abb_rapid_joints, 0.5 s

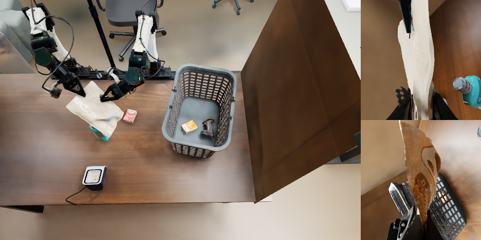R joints 24 83 86 -39 -21 90, 359 -21 347, 54 64 -55, -55 -23 -81, 2. L joints -7 83 69 -18 56 81, 370 68 320, 38 -88 -29, -64 -2 -77, 21. Camera 919 392 1192, -45 1 -89, 0 100 1
T_ROB_R: MoveAbsJ [24.0,83.4,86.5,-39.2,-21.2,90.3], vmax, fine, tool0;
T_ROB_R: g_MoveTo 1.7;
T_ROB_L: MoveAbsJ [-6.6,83.2,68.7,-17.8,55.7,81.3], vmax, fine, tool0;
T_ROB_L: g_MoveTo 21.2;

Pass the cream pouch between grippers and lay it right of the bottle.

T_ROB_R: MoveAbsJ [23.6,83.1,87.3,-39.3,-21.5,89.4], vmax, fine, tool0;
T_ROB_R: g_MoveTo 0.0;
T_ROB_L: MoveAbsJ [-6.2,83.3,68.9,-17.8,54.1,81.6], vmax, fine, tool0;
T_ROB_L: g_MoveTo 9.8;
